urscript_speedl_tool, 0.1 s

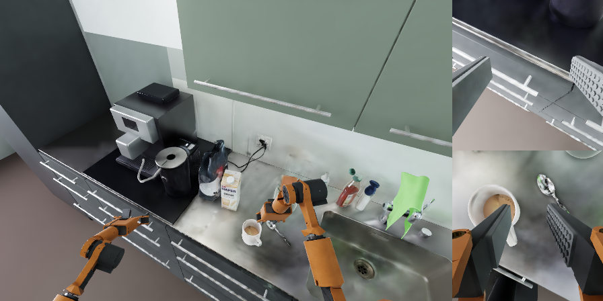R 158 752 440, 0 95 32, 100 0 1, 36. L -376 815 507, 1 68 74, 100 -2 0, 73. Base. Camera 1098, 0 66 75, 100 0 0

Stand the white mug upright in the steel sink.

speedl(in_tool([-0.007, -0.054, 0.004, 0.04, -0.12, 0.01]), a=5) # right
rq_move(123) # right
speedl(in_tool([0.000, 0.000, 0.000, 0.00, 0.00, 0.00]), a=5) # left
rq_move(0) # left
set_base([0.000, 0.000, 0.00])
